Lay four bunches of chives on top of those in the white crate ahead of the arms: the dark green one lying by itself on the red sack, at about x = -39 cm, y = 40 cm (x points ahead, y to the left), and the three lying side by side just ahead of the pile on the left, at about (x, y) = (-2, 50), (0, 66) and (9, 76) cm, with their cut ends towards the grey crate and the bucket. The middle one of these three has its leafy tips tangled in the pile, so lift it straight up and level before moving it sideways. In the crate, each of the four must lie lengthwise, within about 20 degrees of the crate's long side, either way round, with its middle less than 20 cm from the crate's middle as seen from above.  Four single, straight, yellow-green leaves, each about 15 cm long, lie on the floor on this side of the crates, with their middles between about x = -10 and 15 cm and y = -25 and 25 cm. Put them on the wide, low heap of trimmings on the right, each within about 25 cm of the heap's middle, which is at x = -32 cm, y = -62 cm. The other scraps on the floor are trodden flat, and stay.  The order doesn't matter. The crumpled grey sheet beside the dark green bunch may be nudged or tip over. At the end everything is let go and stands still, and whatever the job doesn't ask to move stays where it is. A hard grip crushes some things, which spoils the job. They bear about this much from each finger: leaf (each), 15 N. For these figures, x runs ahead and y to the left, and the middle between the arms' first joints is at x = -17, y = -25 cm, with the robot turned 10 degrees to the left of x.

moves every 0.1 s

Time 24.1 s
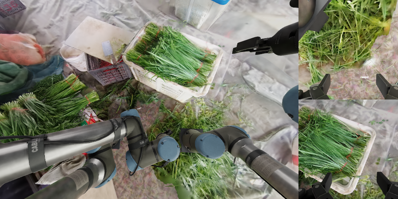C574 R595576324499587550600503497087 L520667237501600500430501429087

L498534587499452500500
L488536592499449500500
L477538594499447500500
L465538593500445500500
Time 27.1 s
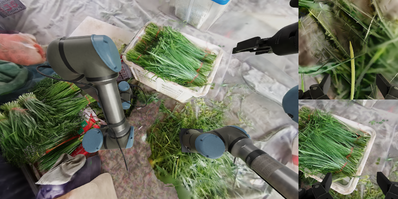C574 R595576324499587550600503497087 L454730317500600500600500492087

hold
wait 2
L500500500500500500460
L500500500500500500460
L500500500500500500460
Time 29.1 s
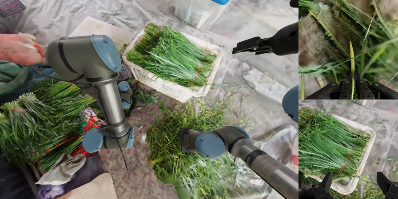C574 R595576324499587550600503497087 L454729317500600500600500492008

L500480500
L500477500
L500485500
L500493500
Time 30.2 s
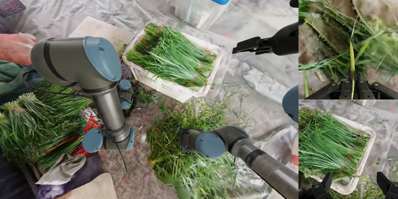C574 R595576324499587550600503497087 L460720316500600500597500478008

L555479477500537500500
L564475467500544500500
L569472456501550500500
L570469445501555500500
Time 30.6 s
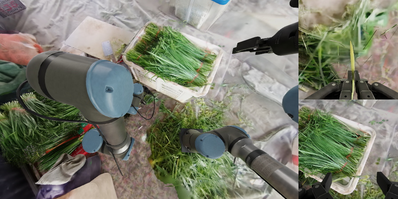C574 R595576324499587550600503497087 L483711303500600500571500429008

L568467434500558500500
L563466424500560500500
L554467417500560500500
L544468412500560500500
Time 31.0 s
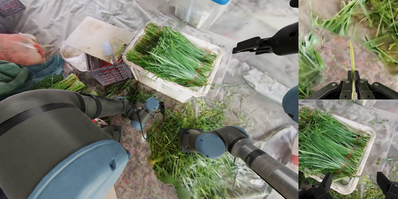C574 R595576324499587550600503497087 L506699276500600500503500400008

L532469411500558500500
L522471413500554500500
L512474420500549500500
L504478430500543500500
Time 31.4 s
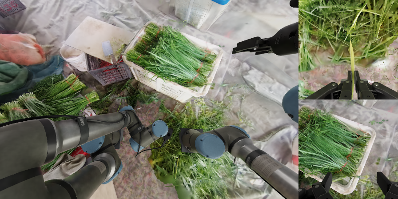C574 R595576324499587550600503497087 L514689246500600500441500420008

L499482443500536500500
L497487457500527500500
L497492473500516500500
L499496488500507500500
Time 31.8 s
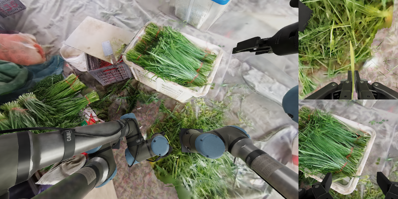C574 R595576324499587550600503497087 L514685232500600500419500442008

L499499497
hold
hold
hold
L505501497500503500500
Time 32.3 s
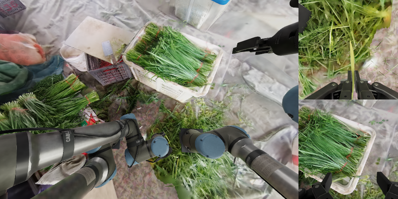C574 R595576324499587550600503497087 L513685231500600500418500443008

L519505487500510500500
L538511470500520500500
L554520450500528500500
L559530431500534500500
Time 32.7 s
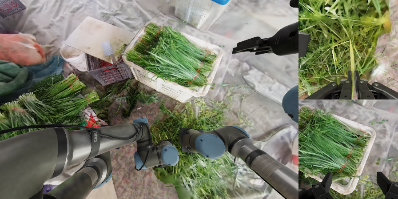C574 R595576324499587550600503497087 L527689219500600500406500465008

L556540415500537499500
L546547405500537499500
L533549406500534500500
L519544420500527500500
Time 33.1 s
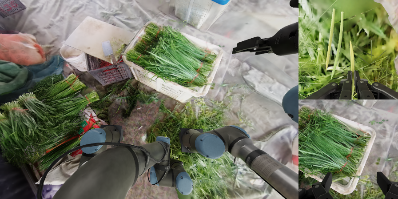C574 R595576324499587550600503497087 L544705187500600500400500509008

L508531447500518500500
L502514476500508500500
L501503494
hold
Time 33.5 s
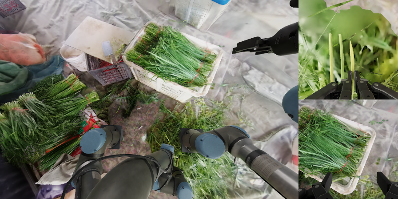C574 R595576324499587550600503497087 L545711178500600500402500520008

hold
hold
hold
L501500500500500500540
L501500500500500500540
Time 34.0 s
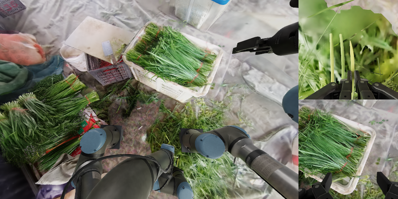C574 R595576324499587550600503497087 L545711178500600500402500520015

L500500500500500500540
L499500500500500500540
L499489501500500500540
L500477502500500500540
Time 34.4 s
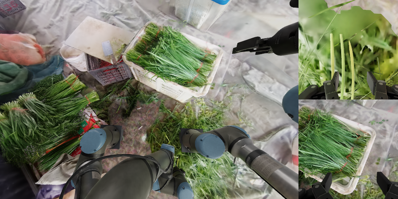C574 R595576324499587550600503497087 L545709178500600500402500520064

L494464512500497500530
L488460521500494500518
L482459531500490500505
L480461534500490500500
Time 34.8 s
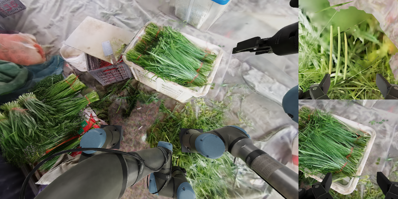C574 R595576324499587550600503497087 L541695185500600500401500512087

L479463536500489500500
L479463536500490500500
L481462537500489500500
L482462539500489500500
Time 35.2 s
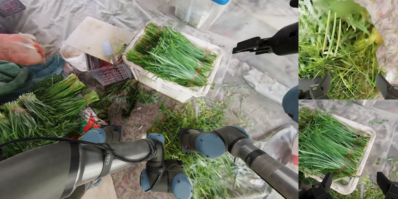C574 R595576324499587550600503497087 L533681199500600500400500499087

L489467536500490500500
L494471532500492500500
L499484518500495500500
L500492507
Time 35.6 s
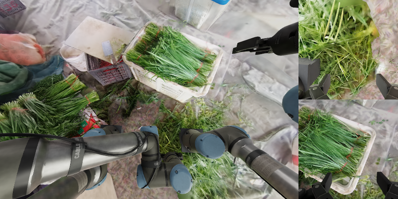C574 R595576324499587550600503497087 L531672208500600500401500490087

hold
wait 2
L501501502
L502503510500497500500
L503507522500492500500
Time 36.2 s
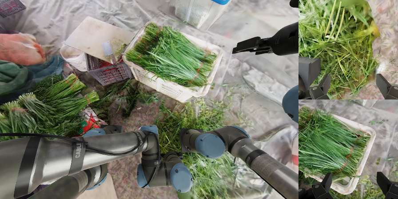C574 R595576324499587550600503497087 L532673210500600500401500487087

L502511535500487500500
L501515546500483500500
L499517555500479500500
L496520564500475500500
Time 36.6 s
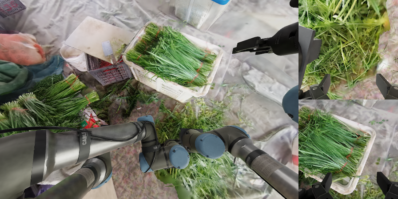C574 R595576324499587550600503497087 L532678227501600500406501466087

L490521572500472500500
L483523578500469501500
L475524581500466501500
L467525582499464501500
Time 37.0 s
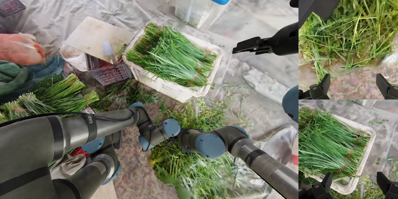C574 R595576324499587550600503497087 L525686255500600500427500432087

L458525582500462500500
L449525580500460500500
L441525574500459500500
L434524568499459500500
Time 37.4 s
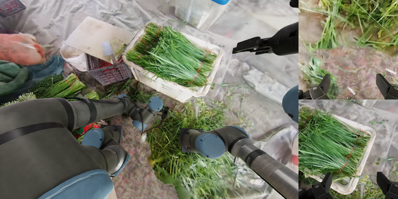C574 R595576324499587550600503497087 L506694283500600501468501405087

L428523560499459500500
L424521552500458500500
L421520542500458500500
L421518532500459500500
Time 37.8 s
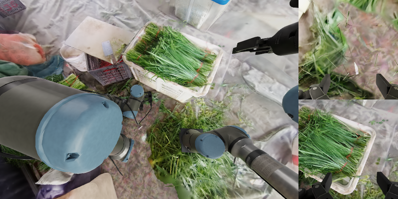C574 R595576324499587550600503497087 L478702301500600501520501402087

L421516523499460500500
L425514515500461500500
L429512507500462500500
L434511500500464500500
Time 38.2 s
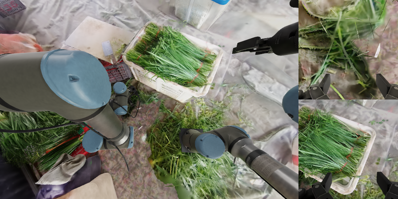C574 R595576324499587550600503497087 L451707306500600501564501423087

L439509496499467500500
L447508492499470500500
L454506490500473500500
L461505488500476500500
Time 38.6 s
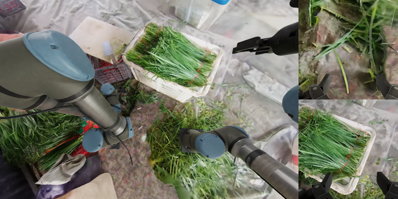C574 R595576324499587550600503497087 L432709303500600500588501452087

L468503489500479500500
L475503490499483500500
L482502492500488500500
L490501495500493500500
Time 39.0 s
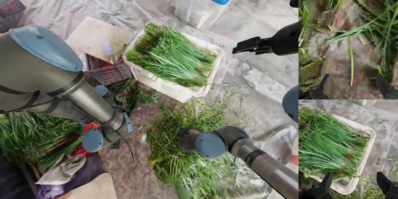C574 R595576324499587550600503497087 L424710300499600500595501470087

L496500497
hold
hold
hold
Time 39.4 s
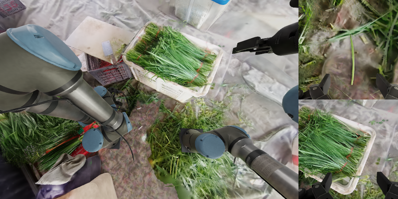C574 R595576324499587550600503497087 L423710300499600500596501472087

hold
L500504500
L500515503
L500529505
L501540505
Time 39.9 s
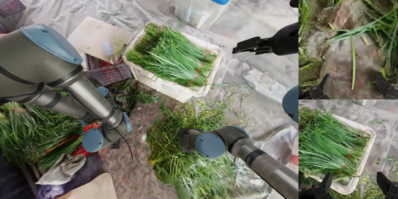C574 R595576324499587550600503497087 L423716301499600500596501472087

L503544501500499500500
L505540498
L505528497
L503514498
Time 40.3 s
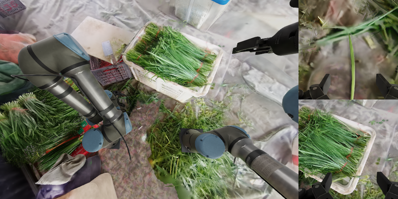C574 R595576324499587550600503497087 L424729300499600500596501473087

L501504499
hold
hold
hold
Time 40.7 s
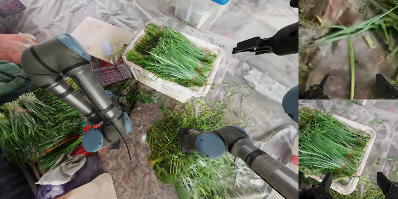C574 R595576324499587550600503497087 L425730300499600500596501473087

L500500500500500500460
L500500500500500500460
L500500500500500500460
L500500500500500500460
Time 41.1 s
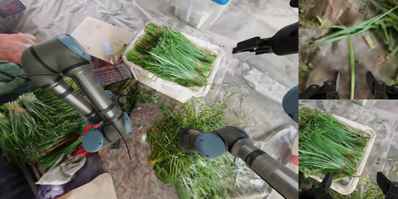C574 R595576324499587550600503497087 L425730300499600500596501473051

L500500500500500500460
L500500500500500500462
L500500500500500500477
L500500500500500500491
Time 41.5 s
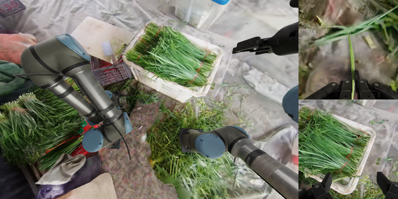C574 R595576324499587550600503497087 L425730300499600500596501473008

hold
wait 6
L500494500
L500487500
L500479500
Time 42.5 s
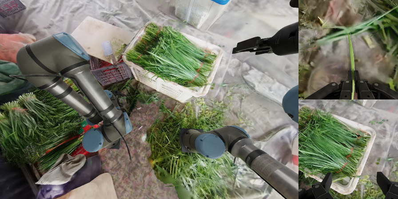C574 R595576324499587550600503497087 L425727300500600500596501473008

L500477501
L500485501
L500493501
hold
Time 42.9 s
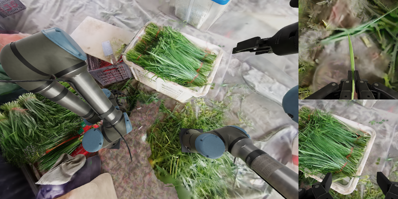C574 R595576324499587550600503497087 L425722300499600500596501472008

hold
L502499500500501500500
L508498501500505500500
L517495503500511500500
L527492504500517500500
L535489505500523500500
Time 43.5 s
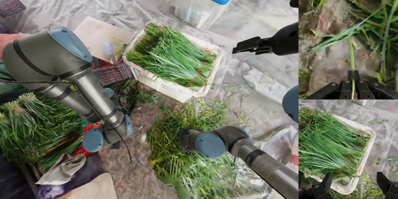C574 R595576324499587550600503497087 L431720301500600500591500459008

L544487504500528500500
L551484501500533500500
L558482496500536500500
L563479489500539500500
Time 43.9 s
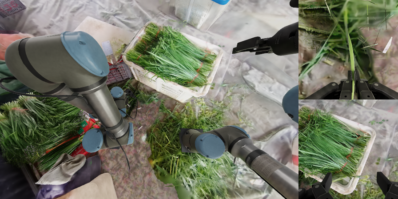C574 R595576324499587550600503497087 L450715301500600500567500425008

L568477482500541500500
L569475473501543500500
L568475465501545500500
L565474456500546500500
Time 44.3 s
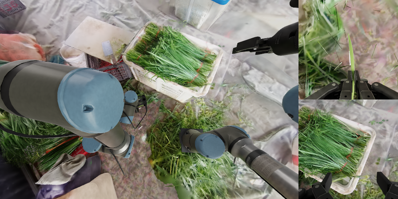C574 R595576324499587550600503497087 L475706291500600500518500402008

L561473448500546500500
L555472442500544500500
L547472437500543499500
L538473436500541500500
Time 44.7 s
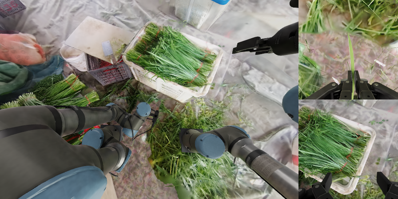C574 R595576324499587550600503497087 L494696270500600500463500407008

L529475436500539500500
L522477439501535500500
L515479444500531499500
L509482451500527499500
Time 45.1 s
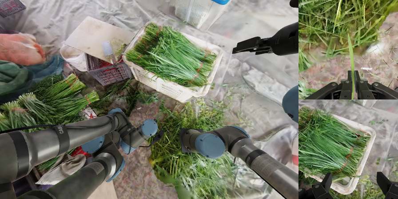C574 R595576324499587550600503497087 L502688248500600500428500431008

L505485460500522500500
L503489470501516500500
L502492482501510500500
L501496493500504500500
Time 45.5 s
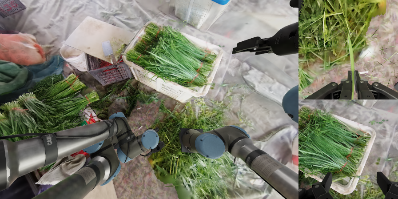C574 R595576324499587550600503497087 L503685238500600500416500446008

L500498499
hold
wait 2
L505500498500502500500
L516502492500507500500
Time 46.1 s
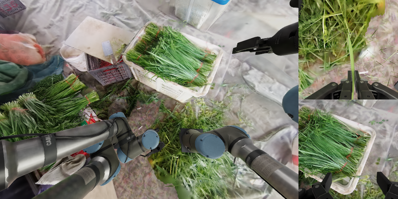C574 R595576324499587550600503497087 L504685238500600500415500447008

L532505481500514499500
L547510468500520499500
L557517452500525500500
L560526437500528500500
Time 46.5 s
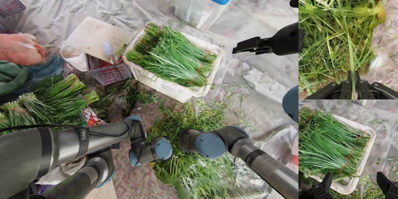C574 R595576324499587550600503497087 L521689225500600500404500470008

L557536422500530500500
L548543413500529500500
L536546409500528500500
L523545415500524500500
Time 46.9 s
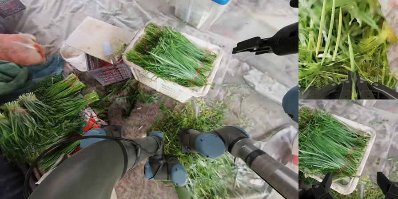C574 R595576324499587550600503497087 L538704195500600500400500506008

L512539430500519500500
L505527454500512500500
L501512480500506500500
L500503495
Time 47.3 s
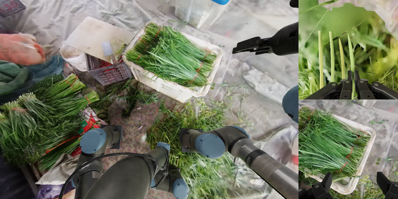C574 R595576324499587550600503497087 L540712180500600500402500520008

hold
hold
hold
L501500500500500500540
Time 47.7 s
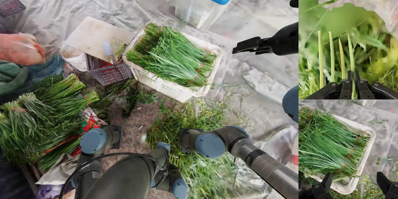C574 R595576324499587550600503497087 L540712180500600500402500520008

L501500500500500500540
L500499500500500500540
L499499500500500500540
L499488501501500500540
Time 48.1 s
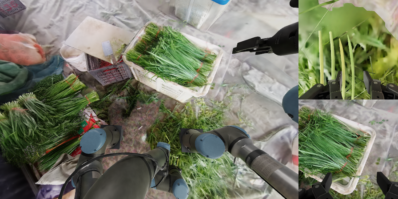C574 R595576324499587550600503497087 L540712180500600500402500520051

L498476503501499500540
L491462512501497499530
L483458521500494499518
L477456530500493500506
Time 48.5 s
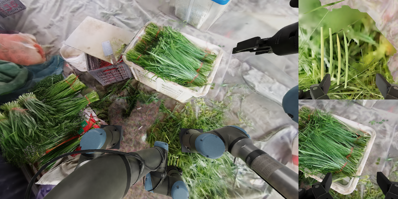C574 R595576324499587550600503497087 L536699185501600500401500516087

L474459533500492500500
L472460534500492500500
L471461534500492500500
L472460533500492500500
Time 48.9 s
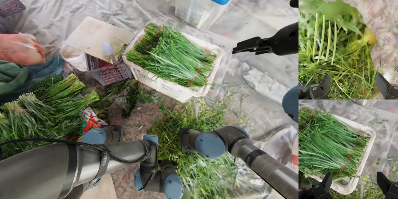C574 R595576324499587550600503497087 L526685197500600500400500506087

L471460533500492500500
L470460533500492500500
L470460533500492500500
L472460534500492500500
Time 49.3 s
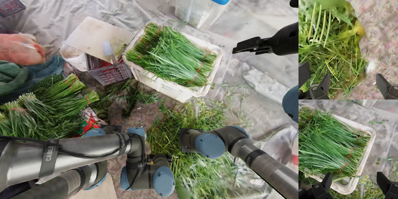C574 R595576324499587550600503497087 L515670208500600500400500496087

L474460535500492499500
L481465534500493500500
L486469531500494500500
L494482519500496500500
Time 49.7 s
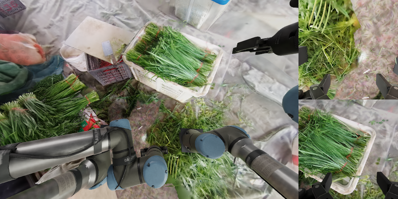C574 R595576324499587550600503497087 L508658220500600500401500488087

L498491508
hold
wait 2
L501501502
L503501507500499500500
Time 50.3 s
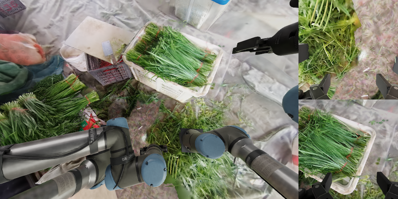C574 R595576324499587550600503497087 L508657221501600501401501486087

L505501514500496500500
L507501523500494500500
L509501531500492500500
L510502540500490500500
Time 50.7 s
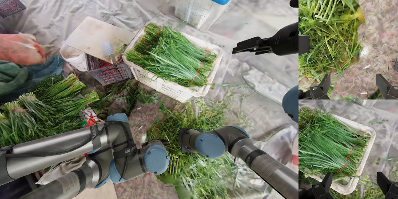C574 R595576324499587550600503497087 L510658229500600501402500479087

L510502547500488500500
L508503555500486500500
L504503562500485500500
L500504570500483500500
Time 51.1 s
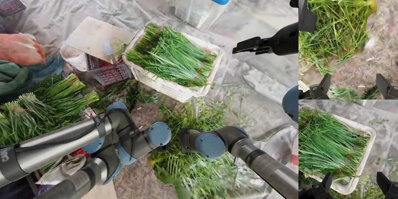C574 R595576324499587550600503497087 L512659249500600500407500462087

L494505576500482500500
L487506581500481500500
L478506584500480500500
L470506586500479500500
